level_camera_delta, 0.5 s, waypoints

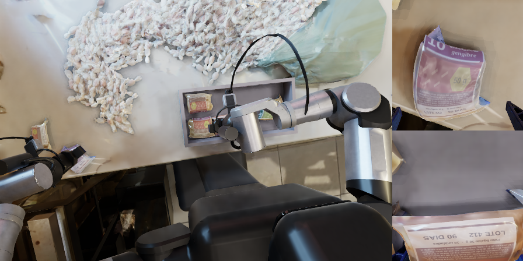R 197 884 -84, 0 100 0, 99 0 11, 88. L -357 858 -203, 1 100 0, 77 -1 64, 100. Camera 914, 9 99 -12, 100 -9 0

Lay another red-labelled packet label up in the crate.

R501461499500500500499 L495537500500518500501
